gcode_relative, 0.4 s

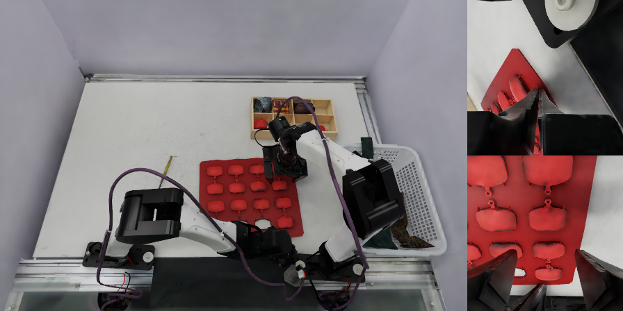R 252 -168 71, 18 1 -98, 11 -99 1, 65. L 83 -175 17, 24 -66 -71, -58 48 -65, 0. Camera -184 -25 944, 51 1 -86, 5 -100 1

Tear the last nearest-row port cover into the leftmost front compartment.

T1 G91 G1 X-43.2 Y-8.9 Z-14.1 A0.1 B3.1 C0.9 S64.4
T2 G91 G1 X0.3 Y0.0 Z0.0
